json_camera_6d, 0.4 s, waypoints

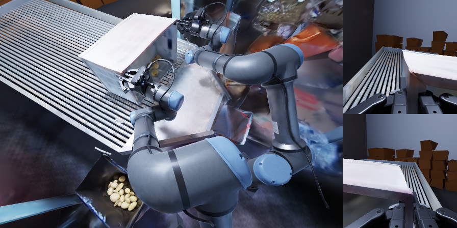R 21 -545 812, -89 -40 23, 46 -82 33, 10. L -241 -181 631, -87 -43 23, 49 -83 27, 11. Camera 800, 0 -46 -89
{"right": {"position": [0.021, -0.545, 0.812], "rotation": [-0.054, -0.397, -0.916, 0.461, -0.824, 0.330], "gripper": 0.010}, "left": {"position": [-0.241, -0.181, 0.631], "rotation": [-0.076, -0.352, -0.933, 0.487, -0.829, 0.273], "gripper": 0.011}}

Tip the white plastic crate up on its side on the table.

{"right": {"position": [0.026, -0.551, 0.832], "rotation": [-0.044, -0.420, -0.906, 0.453, -0.817, 0.357], "gripper": 0.000}, "left": {"position": [-0.235, -0.185, 0.644], "rotation": [-0.063, -0.390, -0.919, 0.476, -0.821, 0.316], "gripper": 0.000}}
